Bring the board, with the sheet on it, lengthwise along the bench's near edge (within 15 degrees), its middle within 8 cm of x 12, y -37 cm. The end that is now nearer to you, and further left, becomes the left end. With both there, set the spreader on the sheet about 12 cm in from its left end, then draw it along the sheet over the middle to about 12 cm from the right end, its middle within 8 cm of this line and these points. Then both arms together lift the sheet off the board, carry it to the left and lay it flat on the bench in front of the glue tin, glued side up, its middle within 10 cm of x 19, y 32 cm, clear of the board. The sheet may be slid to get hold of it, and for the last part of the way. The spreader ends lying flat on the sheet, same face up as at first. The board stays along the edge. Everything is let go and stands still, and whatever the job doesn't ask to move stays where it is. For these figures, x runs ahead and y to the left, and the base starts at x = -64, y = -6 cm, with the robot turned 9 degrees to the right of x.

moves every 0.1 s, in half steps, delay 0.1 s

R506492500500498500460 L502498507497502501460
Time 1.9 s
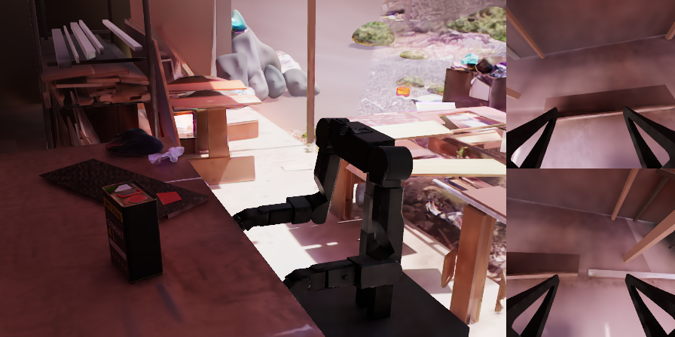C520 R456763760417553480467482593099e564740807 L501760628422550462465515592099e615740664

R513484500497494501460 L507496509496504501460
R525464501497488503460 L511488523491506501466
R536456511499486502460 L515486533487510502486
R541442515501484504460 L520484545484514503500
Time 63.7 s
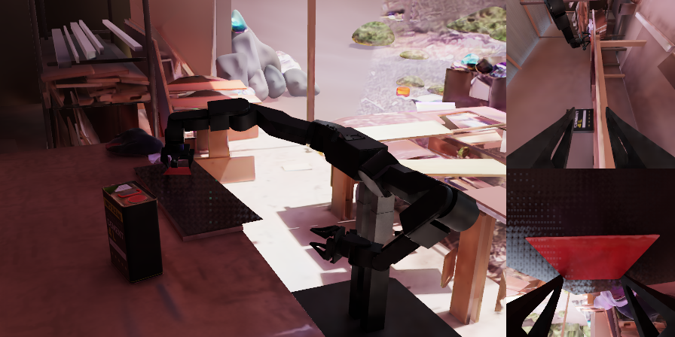C520 R421692791500593537400500500087e485628789 L543694639419499559500600501045e621639582

R502504501
R503504499
R499504502
hold
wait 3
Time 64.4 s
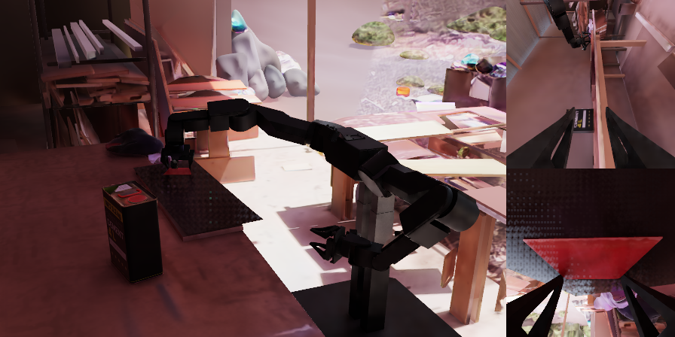C520 R421693791501593537400501500087e485628789 L543694639419499559500600501045e621639582

hold
R500500500500502500514 L496500505500498500485
R500500500500502500513 L492502510500498500485
R500496500500500500509 L485498524501496503493
R499494502 L479490535504494506500
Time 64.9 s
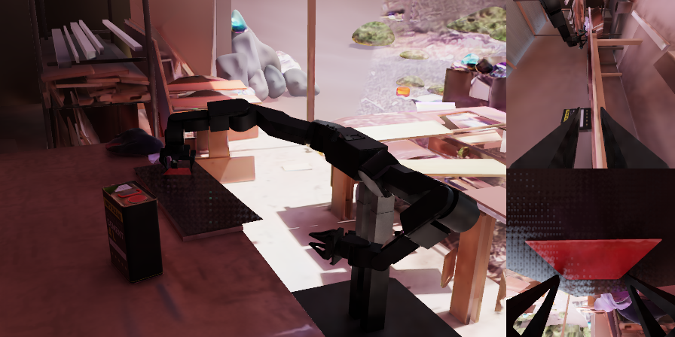C520 R421693790501593536400501501099e485628789 L541697640418505557504600497029e624644583

R503484503496502501500 L476478542507494509500
R506474502489502500500 L474476544503494510500
R514456507484506503500 L474474544503494510500
R522438515476512506500 L474474544505494508500
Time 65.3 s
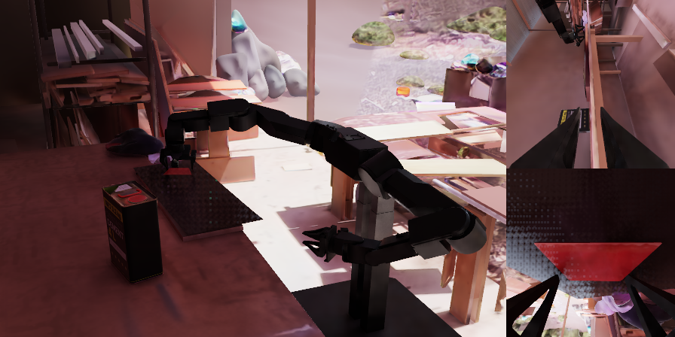C520 R423691789503595530400502503099e487626793 L536697647415504552503600498029e634661586

R539432523472514507500 L475480546504494508500
R552442515469514504500 L476484549504494508500
R555456512470506506500 L477484547506496506500
R550464510472502511500 L477484547504496506500
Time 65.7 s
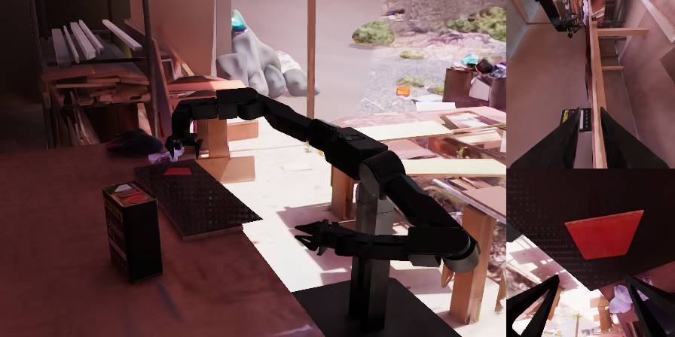C520 R430680794501599510401499514099e496620808 L530696654412502547502600499029e635677589

R547478504470494517500e572522613 L477486547502494505500
R540486502473486526500e573538610 L478482549504496506500
R540494495469482527500 L478482549504498506500
R543500499476482525500 L477484547504496506500
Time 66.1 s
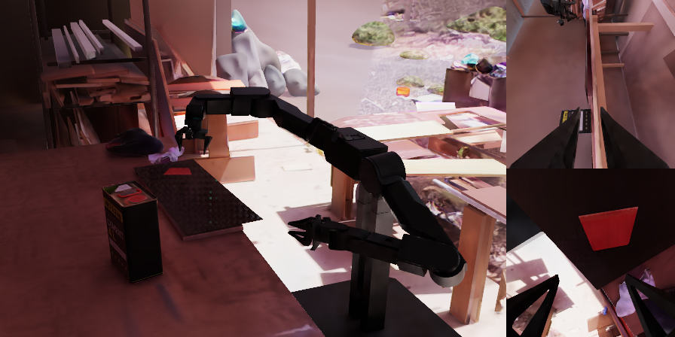C520 R436679797485598491402486512099e510625827 L525696661409503542503600498029e630692593

R539498499475484527500 L477484547504496506500
R543506499475482527500 L476484549504496506500
R543508505478484526500 L476484549502496507500
R544506503476484525500 L476484549504496506500
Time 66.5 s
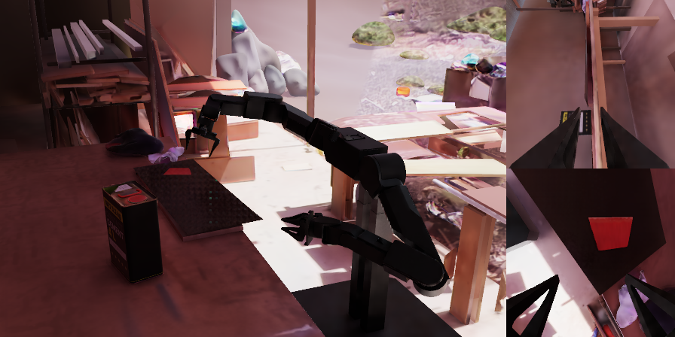C520 R442679799467590472406467506099e524634841 L520696668407502537502600498029e621704598

R542504502477484528500 L477484547505496504500
R542504502477486528500 L477484547502496505500e437548528
R541504504480486527500 L476482549502496507500e434542529
R539508504482484527500 L476486549502498505500
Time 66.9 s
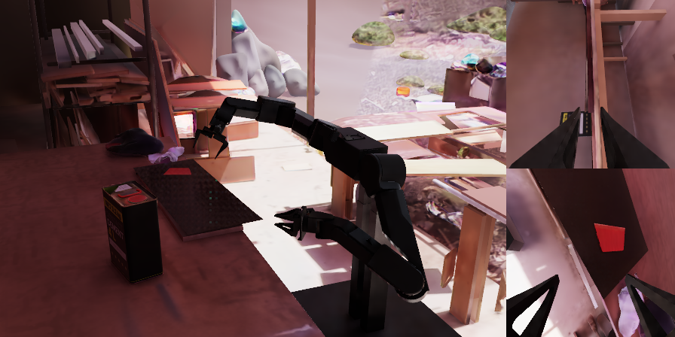C520 R447680801454577456413451505099e536641849 L515696674405502532502600499029e612714604

R528510504487486529500 L476486549505498504500
R521518506491488531500 L474490544503496503500
R512524502495486532500 L474490544502494505500
R511534506498488529500 L472492543501494503500
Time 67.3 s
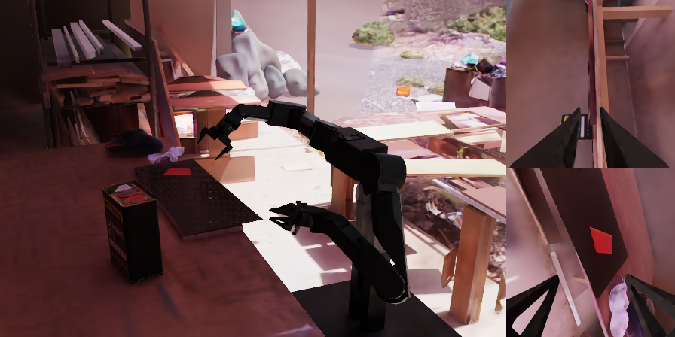C520 R449681805439557445430428503099e548645853 L510694683404500527499600500029e599723613

R506532506498488529500 L471498545502496501500
R506532506498488529500 L470492542501496503500
R505534508498490529500e512492502 L469498544502494501500
R505536510497490531500e503490499 L469494544501494503500
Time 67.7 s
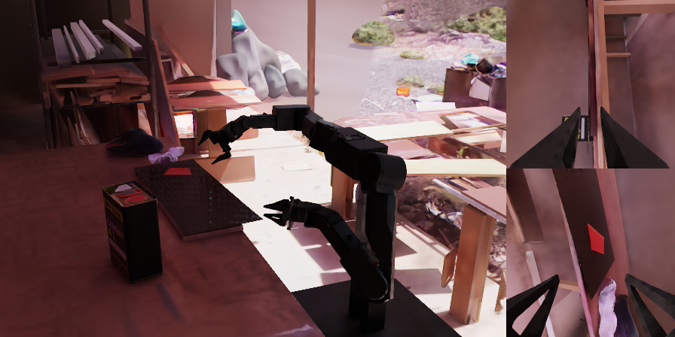C520 R447684807431538438452412500099e552646854 L505694690402500522500600500029e589728622

R503542514499490527500 L470498547502496501500e442514543
R497530520498494529500 L470496542501494503500e444510542
R492534527499496527500 L470498542499496502500
R494536521498494523500 L473498539500496500500
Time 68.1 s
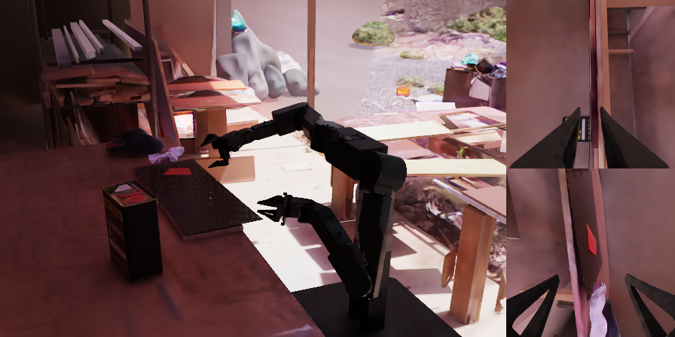C520 R447687810428518433476403500099e550645854 L500695698402500518500600500029e581731630

R491530514501496515500 L479496529
R488522504500496513500e452488485 L481494523501496503500
R490514503499496515500e452488485 L484496520
R493524502502496507500 L487498525
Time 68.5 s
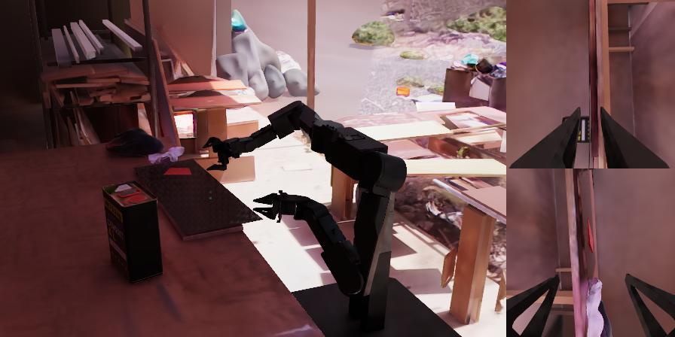C520 R447693813429510430488401498099e543644852 L497695702401500515500600501029e576733636

R489504502498498512500 L487494519499498502500
R489502502498498512500 L488494515
R494518500500498506500 L489492519
R493514502499498508500 L488494517499498502500
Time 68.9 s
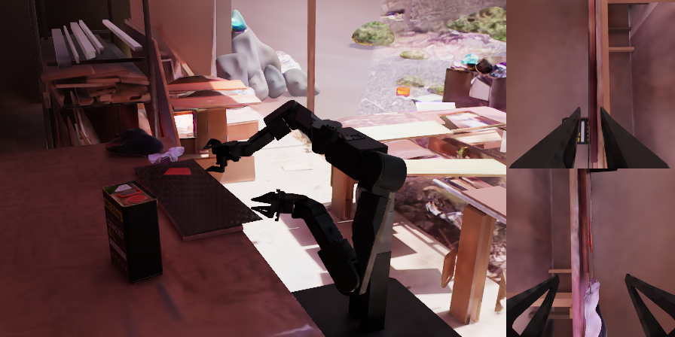C520 R445692814429502429498400500099e538644850 L496695704401500514500600501029e574733640

R494512500 L488494515
R492512497 L493494512
R495504496 L495494507
R498502495 L496494505
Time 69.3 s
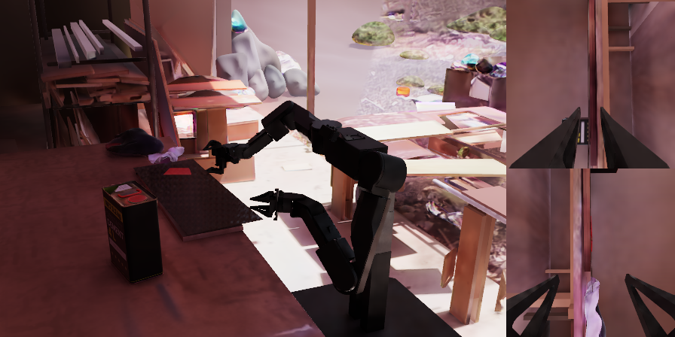C520 R445693815430501429499400499099e535644849 L495695706401500513500600500029e573733641

R496502492 L496494505
R498502493 L496494505
R498502493 L496494505
R497500497 L499496504
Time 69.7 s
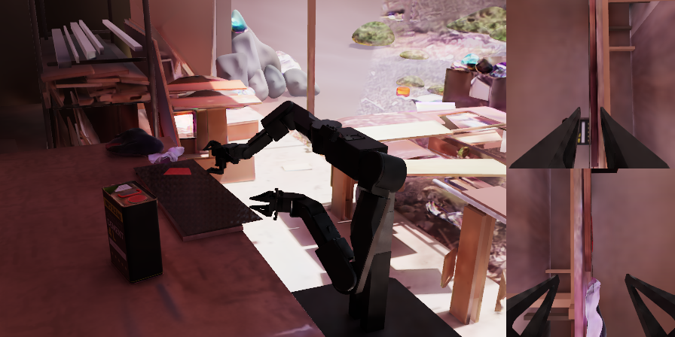C520 R445694815430501428499400500099e535644849 L494694706401500513500600500029e573733641

hold
hold
hold
hold
R500498500499500502460 L500500500500500500494
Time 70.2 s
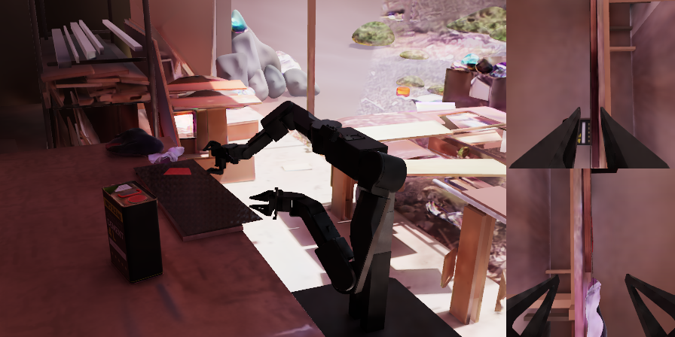C520 R444694814430501428499400500099e534644849 L494694706401499513499600500029e572733642

R500498500499500502460 L500500500500500500494
R500502500500500500460
R500502500500500500460
R500500500500500500471
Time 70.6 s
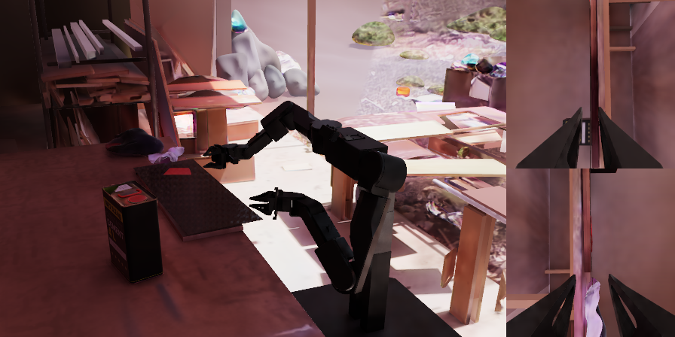C520 R444694814430500428500400500032e534644849 L494694706401499513499600500024e572733642

R500500500500500500487
hold
hold
hold
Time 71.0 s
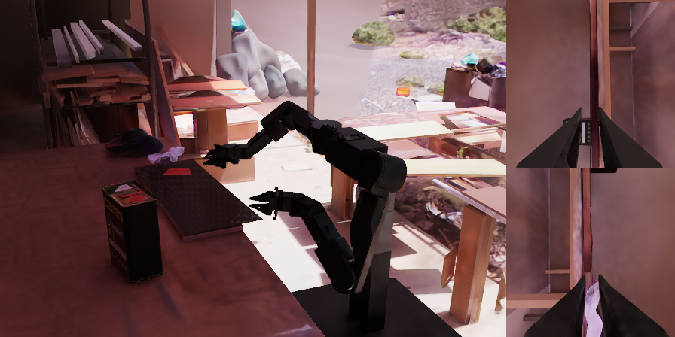C520 R444694814430500428500400500019e534644849 L494694706401499513499600500024e571733642

hold
R495500496 L494500500
R491500490 L487500502
R480500478 L471502502
R474498471 L461502503
R472498466 L455504501
R472498471 L458504498
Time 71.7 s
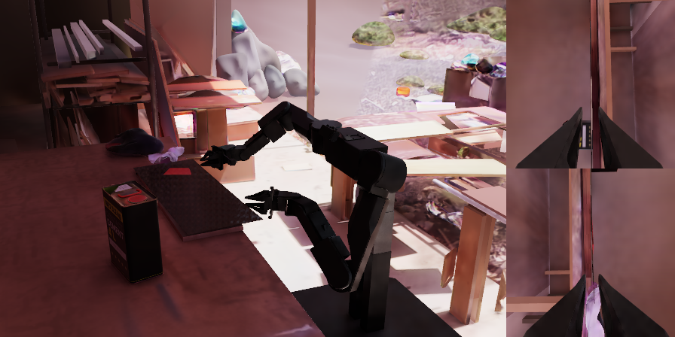C520 R440694809430500428499400500019e530645847 L488693708401499513498600499024e568732643

R478498479 L468506499
R482496485 L475506499
R485496488 L477504500
R485494488 L479504499
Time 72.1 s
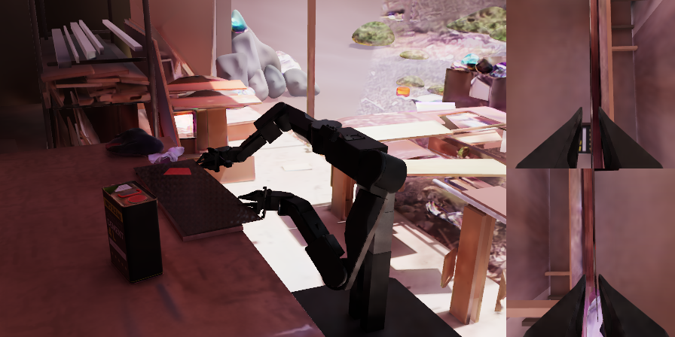C520 R437695806430501428498400500019e527645845 L483694708401499513499600499024e565731644

R486494486e498508499 L482504498
R487492489e500510500 L484504498
R493504491 L484502498
R489502490 L483502500
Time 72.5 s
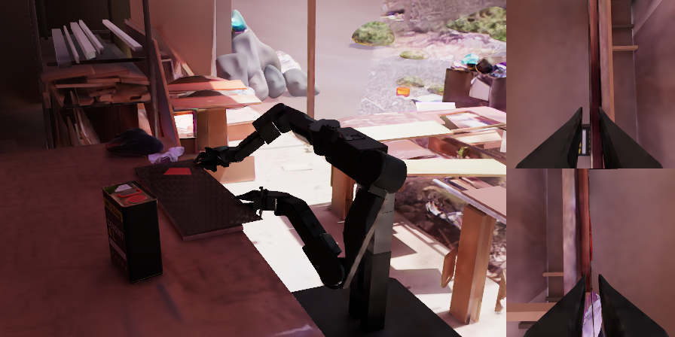C520 R435693804430500428499400501019e526646845 L480694708401499513499600499024e563730644

R491502490 L485502499
R496502494 L492504497
L497502497
L499502497
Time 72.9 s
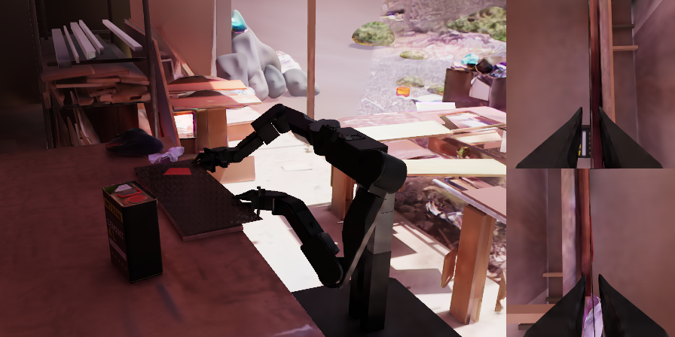C520 R434693802430500428499400501019e525646844 L479694709401499513499600499024e562730645

L499502497
L499502497
L499502497
hold
R501504503
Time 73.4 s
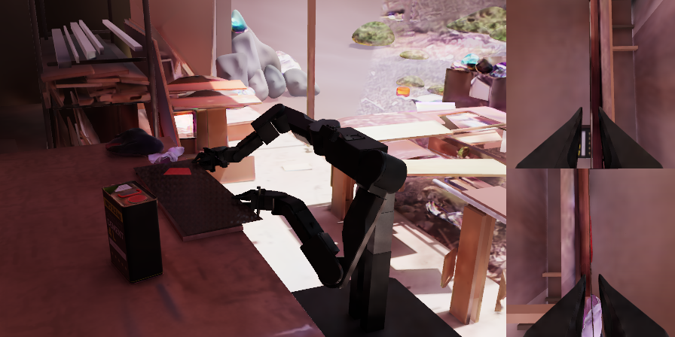C520 R433693802430500428500400500019e525646844 L478694708401499513499600500024e562730645

R501504503
hold
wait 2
R500500500500500500481 L501502498500500500477
R500500500500500500481 L500502500500500500477
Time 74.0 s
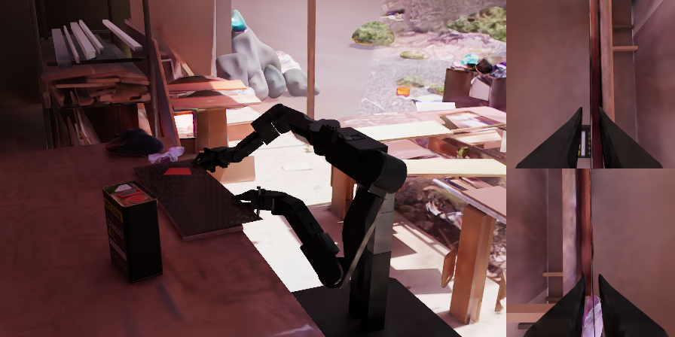C520 R433694803430500428499400500012e525646844 L478694708401499513499600500016e562730645

R500500500500500500495 L501504498501500498491
hold
hold
hold
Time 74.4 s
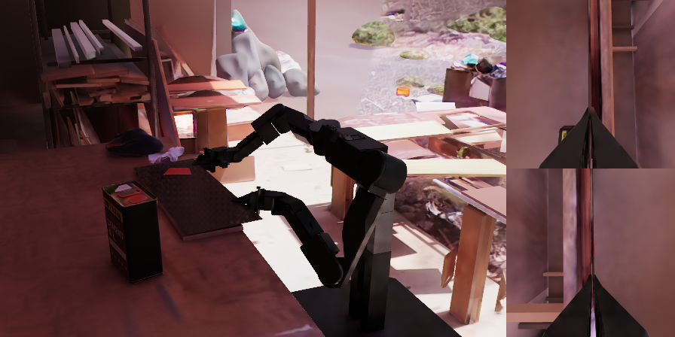C520 R433694803430500428499400500001e525646844 L478694708401500513500600500001e562730645

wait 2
R500496500 L501498498
R500496500 L500496500
R500484500 L500486500
R501472498 L500476500
R501464498 L499464502
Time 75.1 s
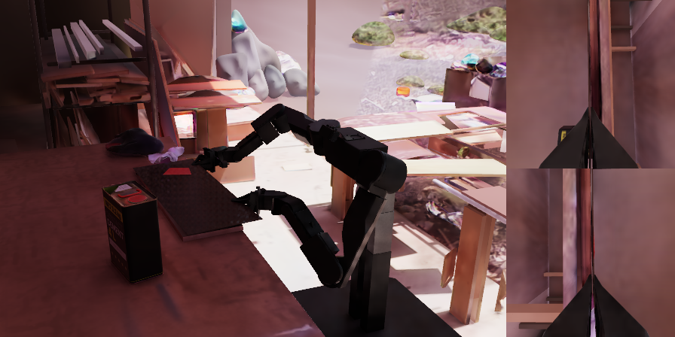C520 R433693802431502428498400499001e526646845 L478693708401502513502600500001e561729645

R504454501 L501456504
R503454503 L501456504
R502458501498500506499 L501462503500500506499
R503472499 L501474503
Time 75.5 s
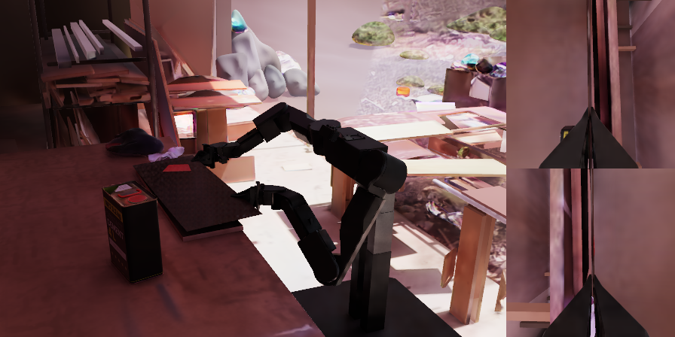C520 R433689802431503428497400499001e528645846 L478689708401502512502600500001e559728647

R504478501 L501480503
R504484501 L501484503
R502484501 L501484503
R502484501 L501486503
R502484501 L501486503
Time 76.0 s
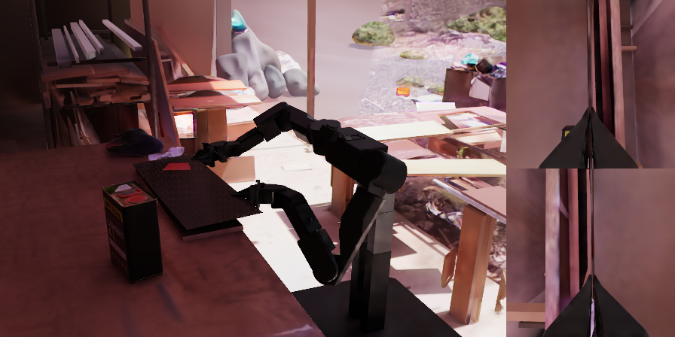C520 R433688802431503428498400499001e529645846 L478688708401501512501600499001e558728647

R504488501 L501488503
R502492501 L501494503
L501496503
hold
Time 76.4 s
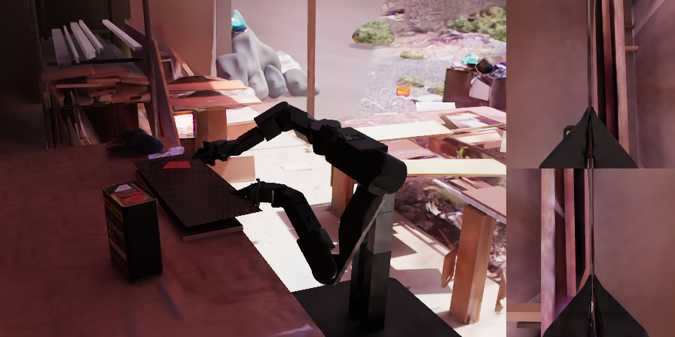C520 R433686802430502428498400499001e530644847 L478686708401500513500600500001e557728647

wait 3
R504500489 L505500491
R507500479 L507500481
R518502457 L516500457
R524506439 L522504440
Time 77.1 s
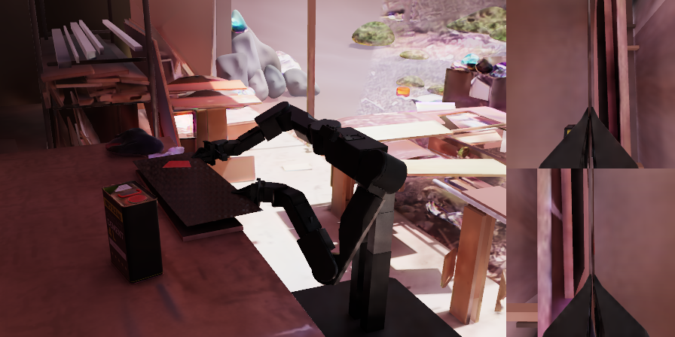C520 R434686800429501429499400499001e530644847 L479686705401500513500600500001e559728644

R531506426 L528504429
R534506425499498497499 L529506425
R534506423 L529506425500502500499
R534506423 L529504425
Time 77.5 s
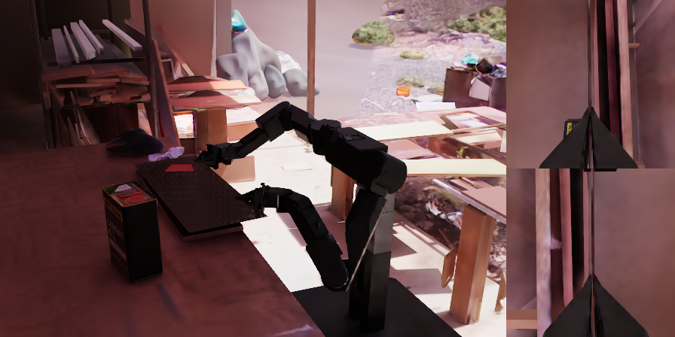C520 R439685786428501430499400499001e531644847 L483685692401499514499600500001e567727633

R534506423 L530506424
R533508420 L530506424
R533510420501496498499 L529508419
R529512419 L528506417
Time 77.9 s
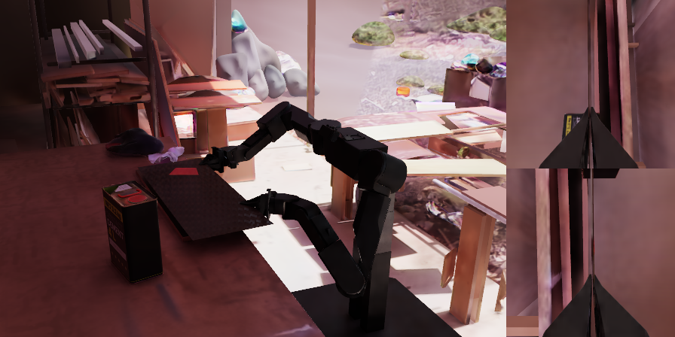C520 R445684774428500431500400499001e530644847 L488685679401499516499600500001e577724621

R530514417 L527508418499498497499e573470433
R531514420499498496499 L527508418e575466434
R531514420 L528508417
R530516422 L529510421
